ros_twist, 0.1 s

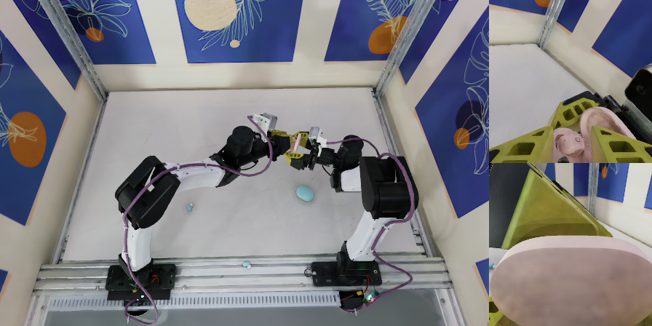R 357 -152 166, 34 94 0, 94 -34 0, 58. L 370 -141 204, 50 -85 -14, -73 -51 47, 23. Camera -179 -9 961, 52 0 -86, -2 -100 -1

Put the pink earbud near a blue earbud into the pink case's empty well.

right_twist: {linear: {x: -0.099, y: 0.088, z: 0.000}, angular: {x: -0.12, y: -0.37, z: 0.38}}
right_gripper: {position: 0.018}
left_twist: {linear: {x: -0.020, y: 0.039, z: 0.040}, angular: {x: 0.50, y: -0.11, z: -0.22}}
left_gripper: {position: 0.018}
